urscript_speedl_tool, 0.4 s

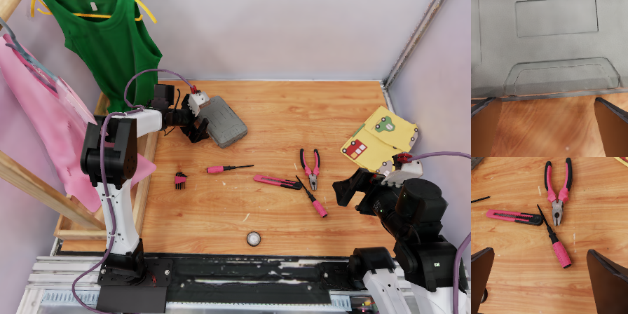R 280 643 291, -15 44 88, 94 33 -1, 88. L -138 816 613, 68 60 42, 51 3 -86, 87. Camera 854, -2 86 51, 100 2 0

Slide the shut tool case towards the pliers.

speedl(in_tool([0.000, 0.000, 0.000, 0.00, 0.00, 0.00]), a=5) # right
rq_move(0) # right
speedl(in_tool([0.029, -0.009, 0.043, -0.38, 0.28, 0.57]), a=5) # left
rq_move(1) # left
